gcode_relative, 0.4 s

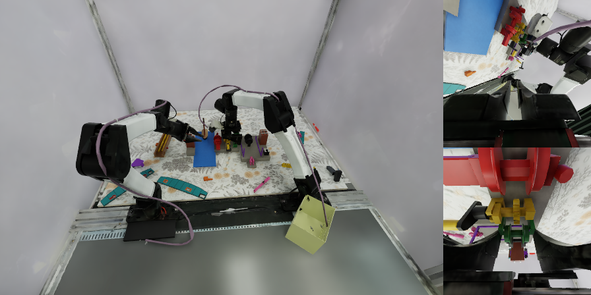R 369 -73 60, 1 -1 -100, 100 -1 1, 72. L 255 118 177, 34 -72 -60, 49 -41 77, 17. Camera -381 67 707, 73 -6 -69, -8 -100 0

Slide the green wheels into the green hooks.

T1 G91 G1 X-0.3 Y3.9 Z-0.1 A0.0 B0.0 C0.0 S67.1
T2 G91 G1 X0.0 Y0.0 Z0.0 A0.0 B0.0 C0.0 S18.3
